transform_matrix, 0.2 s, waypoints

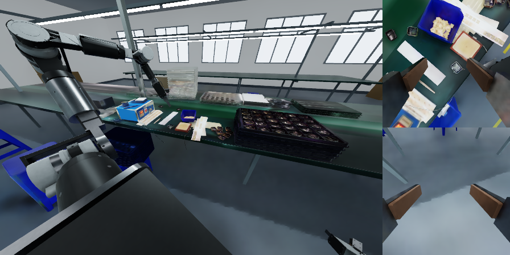R 711 -447 -343, 76 4 -65, 3 -100 -2, 74. L 564 623 172, 36 -20 -91, -50 -87 0, 61. Base. Head 40 33. Camera 114 36 438, 64 54 -54, 64 -77 0
right matrix: 0.647 0.025 0.762 0.711 -0.002 -0.999 0.035 -0.447 0.763 -0.025 -0.646 -0.343; gripper: 0.074
left matrix: 0.789 -0.497 0.362 0.564 -0.453 -0.868 -0.204 0.623 0.416 -0.003 -0.909 0.172; gripper: 0.061
base: 0.000 0.000 0.000
head: 0.696 0.574

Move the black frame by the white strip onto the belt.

right matrix: 0.647 0.026 0.762 0.711 -0.002 -0.999 0.035 -0.447 0.763 -0.024 -0.646 -0.343
left matrix: 0.614 -0.735 0.286 0.553 -0.670 -0.678 -0.304 0.612 0.417 -0.005 -0.909 0.160; gripper: 0.055
